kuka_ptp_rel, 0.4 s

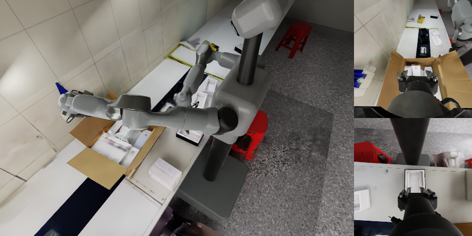R joints 13 71 -78 108 -9 1 -75, 225 34 66, -20 -1 -98, -7 100 0, 40. L joints 119 50 -54 -53 -78 -12 76, 585 331 343, 6 -58 -81, -99 -11 1, 82. Camera -89 692 1163, 33 -51 -79, -84 -54 0

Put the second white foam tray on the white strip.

R: PTP_REL {A1 1.04, A2 1.59, A3 -4.17, A4 -1.85, A5 0.47, A6 0.04, A7 4.22}
R: GRIP(43.2)
L: GRIP(83.5)
